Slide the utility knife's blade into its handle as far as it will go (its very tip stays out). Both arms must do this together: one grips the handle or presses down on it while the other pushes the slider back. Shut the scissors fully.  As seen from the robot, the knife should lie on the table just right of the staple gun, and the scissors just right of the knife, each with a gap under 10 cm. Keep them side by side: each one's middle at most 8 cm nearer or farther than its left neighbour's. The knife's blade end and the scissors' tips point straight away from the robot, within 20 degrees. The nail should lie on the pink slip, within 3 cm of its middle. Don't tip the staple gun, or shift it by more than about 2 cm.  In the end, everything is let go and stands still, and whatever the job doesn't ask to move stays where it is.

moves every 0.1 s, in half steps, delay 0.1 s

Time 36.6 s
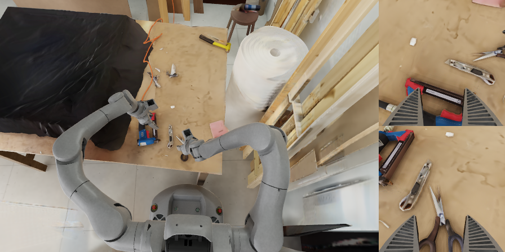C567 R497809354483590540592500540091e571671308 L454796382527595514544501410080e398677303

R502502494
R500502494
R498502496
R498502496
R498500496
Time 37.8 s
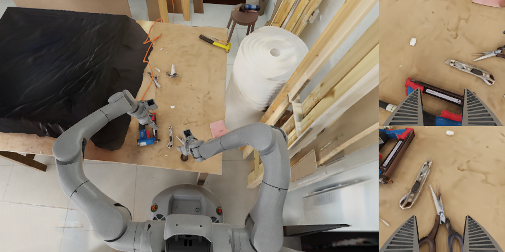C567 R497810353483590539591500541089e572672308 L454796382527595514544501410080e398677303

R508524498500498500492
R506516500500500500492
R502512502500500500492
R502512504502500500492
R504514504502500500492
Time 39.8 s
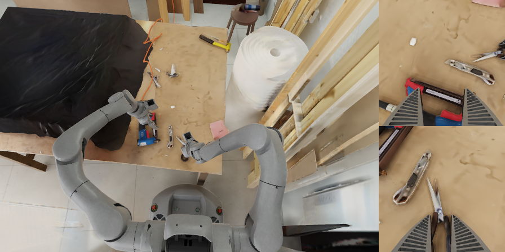C567 R498817352483591539591499542033e571677309 L454796382527595514544501410080e398677303

R500500500500500500492
R500500500500500500492
R500500500500500500495
R500500500500500500495
R500500500500500500506
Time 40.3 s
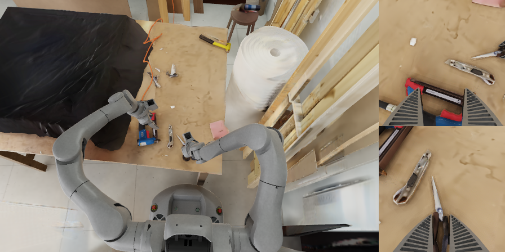C567 R498817352483591539591499542029e571676309 L454796382527595514544501410080e398677303

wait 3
R502470504500508500500
R505440510500518500500
R501450518502526502500
R505480520502532500500e510528503
R503496520500536502500e506550508
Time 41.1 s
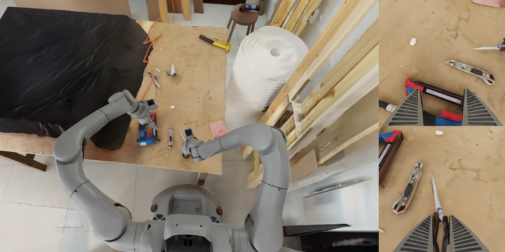C567 R500809356490590542597499526029e571675309 L454796382527595514544501410080e398677303

R505504516498538502500
R505506518500538500500
R501504518500536500500
R501510516500534502500e488554507
R501516518500534502500e488562507
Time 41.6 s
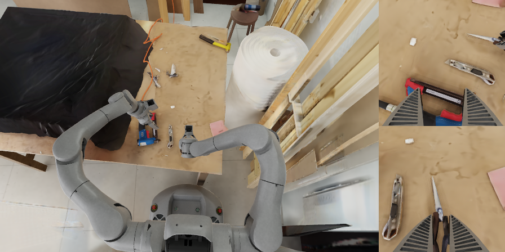C567 R502809360503590543600499494029e569684311 L454796382527595514544501410080e398677303

R502524508498520502500
R498524500498508500500
R498518496
R498516496
R500514498
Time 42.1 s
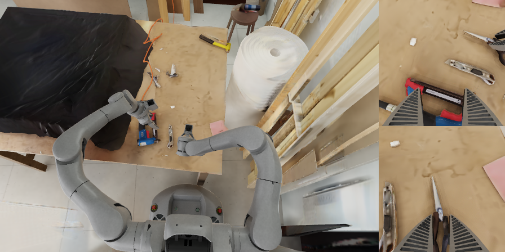C567 R502814362507591542599500484029e567692312 L454796382527595514544501410080e398677303

R500512500
R498512500
R498512500
R498506502
R496502502e506512500
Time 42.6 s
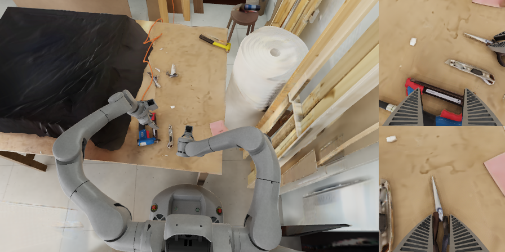C567 R503816361507591541599499484029e567694312 L454796382527595514544501410080e398677303

R496500502e506510500
hold
R496498502
R496498502
R496498500
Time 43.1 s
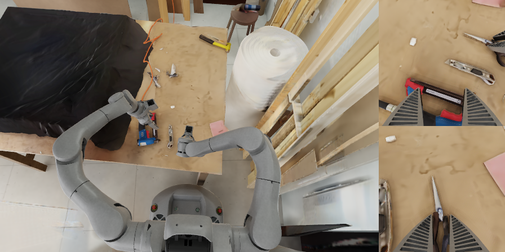C567 R502817362507591542599499484029e567695312 L454796382527595514544501410080e398677303

hold
hold
R498498498500500500518
R498498498500500500518
R500494500500500500512
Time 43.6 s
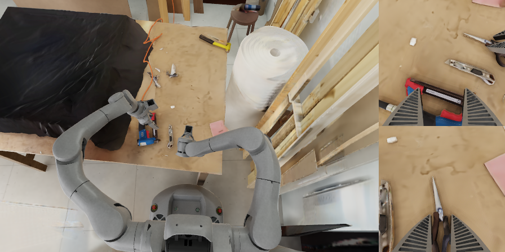C567 R502816361507591542599500484044e568694311 L454796382527595514544501410080e398677303

R500492500
R508456492500496500540
R517422483500492500540
R532412468502488500540
R546422456502484500538
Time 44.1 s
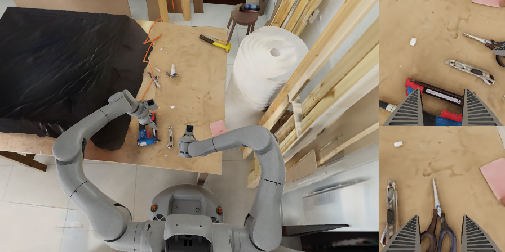C567 R504805357504591542599500490092e574686309 L454796382527595514544501410080e398677303

R554428451502480500528
R552426451500480502512
R533452474500490500500
R512478497
R504496502
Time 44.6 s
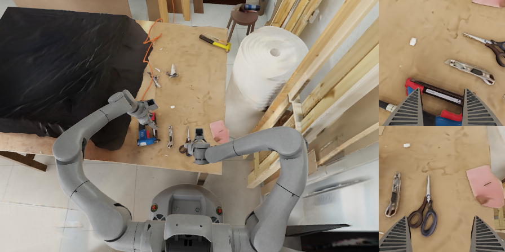C567 R513793348499591542600500501119e587673303 L454796382527595514544501410080e398677303

hold
hold
hold
hold
hold
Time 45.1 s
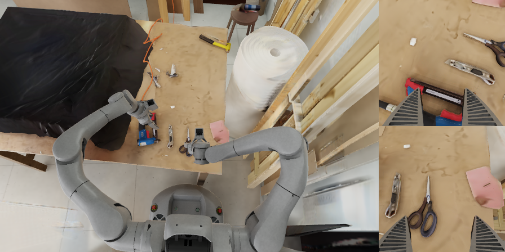C567 R513793348500590543600500501119e587672303 L454796382527595514544501410080e398677303

hold
hold
hold
hold
hold
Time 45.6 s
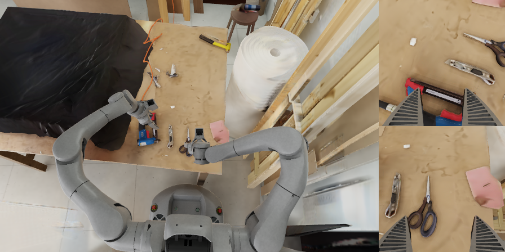C567 R513793348500591542600500501119e587672303 L454796382527595514544501410080e398677303

hold
hold
hold
hold
hold
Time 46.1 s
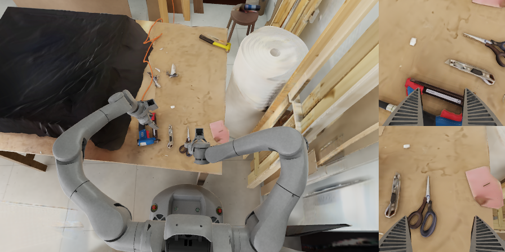C567 R513793348500591542600500501119e587672303 L454796382527595514544501410080e398677303

done
